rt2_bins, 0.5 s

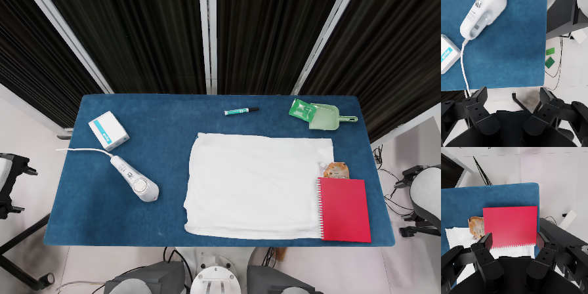R 311 -481 241, -2 -2 -100, -100 1 2, 72. L 287 494 251, 0 0 -100, -100 2 0, 85. Camera 189 -5 858, 38 1 -93, 5 -100 1

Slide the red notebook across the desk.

0 152 135 102 132 124 58 39 127 126 129 128 127 128 0
